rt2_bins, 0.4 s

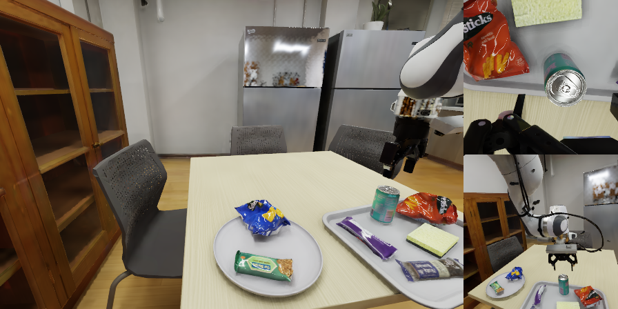R 539 -257 158, 1 -2 -100, -5 100 -2, 88. Camera 196 364 394, 90 -31 -32, -33 -95 0

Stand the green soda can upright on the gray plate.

0 125 133 128 129 128 127 0
